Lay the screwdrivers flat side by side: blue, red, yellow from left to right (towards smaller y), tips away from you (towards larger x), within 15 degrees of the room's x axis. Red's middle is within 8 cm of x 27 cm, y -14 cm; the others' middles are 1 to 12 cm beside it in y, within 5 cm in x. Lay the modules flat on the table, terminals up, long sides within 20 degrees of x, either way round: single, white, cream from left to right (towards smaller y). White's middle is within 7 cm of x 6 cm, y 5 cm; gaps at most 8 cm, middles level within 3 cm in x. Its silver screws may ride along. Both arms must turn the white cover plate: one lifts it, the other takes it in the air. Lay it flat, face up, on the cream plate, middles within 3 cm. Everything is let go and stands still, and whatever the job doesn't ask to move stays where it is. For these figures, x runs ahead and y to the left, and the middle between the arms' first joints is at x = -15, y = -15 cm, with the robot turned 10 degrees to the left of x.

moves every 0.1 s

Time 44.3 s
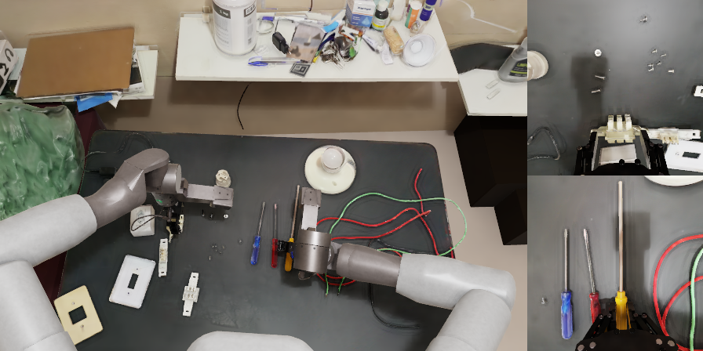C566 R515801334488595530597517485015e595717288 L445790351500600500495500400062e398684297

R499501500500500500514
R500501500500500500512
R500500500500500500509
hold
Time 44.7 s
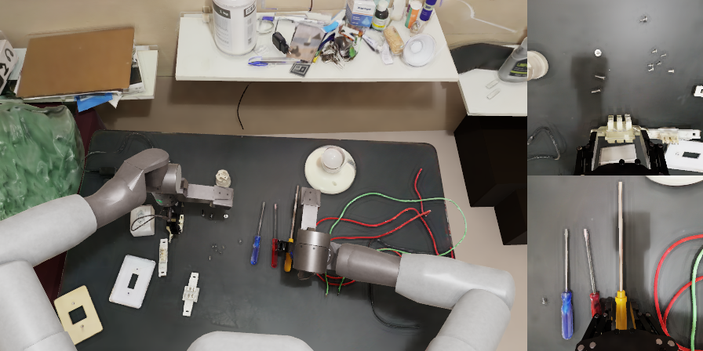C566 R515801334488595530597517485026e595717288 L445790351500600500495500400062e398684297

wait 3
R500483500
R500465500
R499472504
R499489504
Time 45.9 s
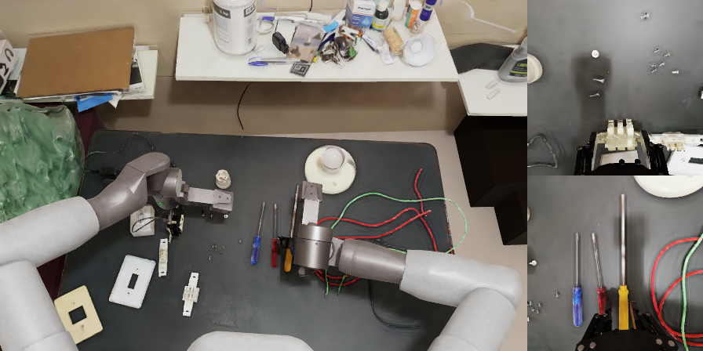C566 R514793334488595530597517485026e596714289 L445794351500600501493501400062e398686297

L499520497
L500514499
L500511499
L500506500
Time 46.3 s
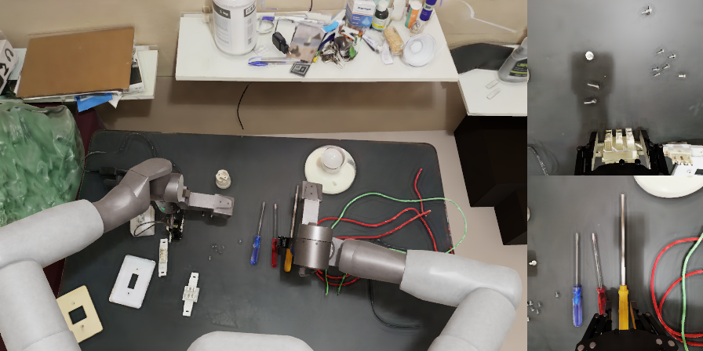C566 R515793334488595530597517485026e596714289 L445800350500600500493500400062e399689298

L500503500
L500501500500500500460
L500501499500500500460
L500501499500500500460
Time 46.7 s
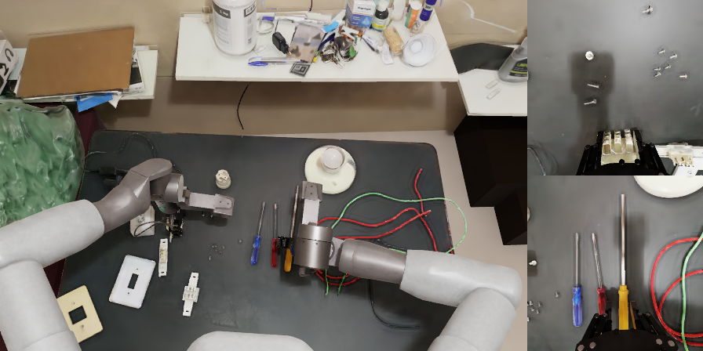C566 R515793334488595530597517485026e596714289 L445801350500600501493501400043e399689298

L500501500500500500460
L500501500500500500460
L500501499500500500460
L500486499
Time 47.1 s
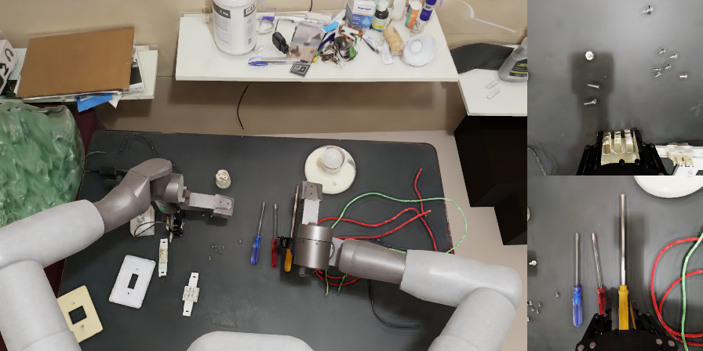C566 R515793334488595530597517485026e596714289 L445800350500600500492500400043e399689298

L500471500
L501476503
L501489503
L500498500
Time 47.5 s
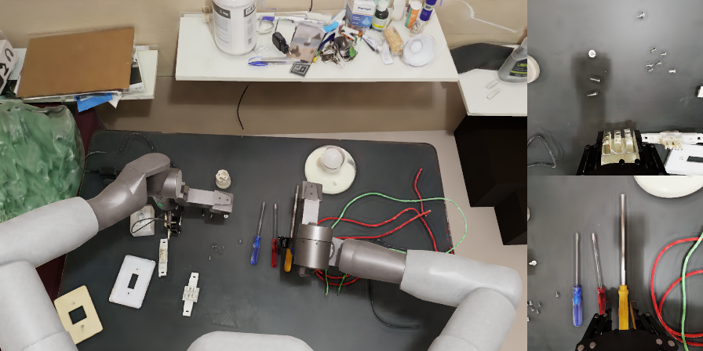C566 R515793334488595530597517485026e597714288 L445794350500600501492501400043e397685297

hold
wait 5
R495496499501500508505 L503487496499500495490
R489491498502500516505 L505475493498501490490
R490490498503501518500 L510476486499501485490
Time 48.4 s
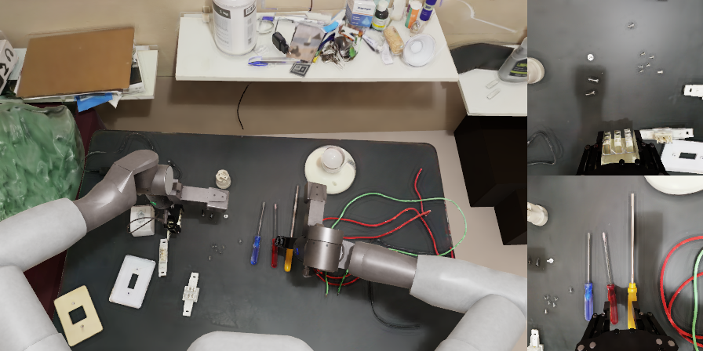C566 R511790334474591532594532486030e601714284 L447788348510600499492500400043e392684293

R490491497503501518500 L515484477499501482490
R490491497503500518500 L517493470497501481490
R490491497503500518500e516506473 L517496470497501481490
R490492497503500518500e514507474 L516499469497501481490
